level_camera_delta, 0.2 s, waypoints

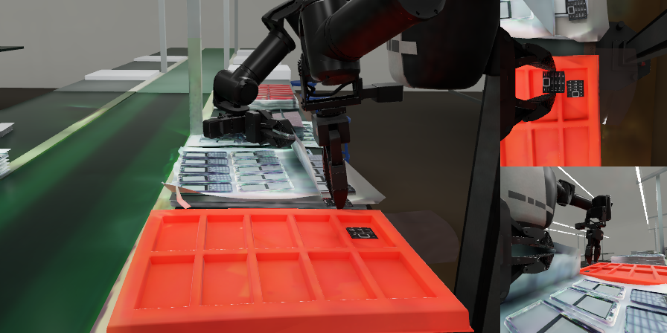R 100 270 1140, 54 -2 -84, 3 100 0, 11. L 165 327 867, 15 99 0, 1 0 -100, 47. Camera 397, 0 29 96, 100 -1 0

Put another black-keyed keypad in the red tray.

R500500500500500500489 L494496477501496500489
